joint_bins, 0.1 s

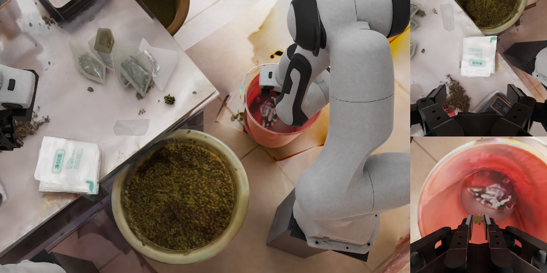R joints -60 48 -8 -141 -35 190 -89, 387 -415 286, 0 0 -100, 93 -38 0, 17. L joints 28 -43 17 -150 11 109 33, 313 256 763, -1 -2 -100, -95 30 1, 85. Camera -106 -25 1648, 31 -9 -95, -27 -96 0

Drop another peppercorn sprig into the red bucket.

129 128 128 128 128 129 128 55 128 128 128 128 128 128 128 255
